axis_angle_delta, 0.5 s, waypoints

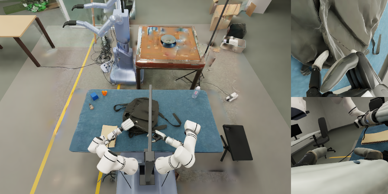R 232 -32 137, -37 93 -1, 88 35 -32, 55, tips 4 92 129, -4 140 140, -16 83 83, -30 82 72, -46 85 63. L 404 114 91, 25 -56 -79, 30 -73 61, 52, tips 21 85 131, 36 131 144, 36 81 84, 45 81 67, 59 83 57. Camera -191 20 1399, 57 -2 -82, -2 -100 0

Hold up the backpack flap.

right position: 1.9 3.0 -2.1; rotation: -0.35 -0.94 0.06 37.7; gripper: 6.7; thumb: 0.0 -0.1 0.1; index: 0.0 0.1 0.0
left position: -1.1 0.3 0.3; rotation: -0.76 0.65 -0.04 0.8; gripper: 6.3; thumb: 0.0 -0.1 0.1; index: 0.0 0.1 0.0
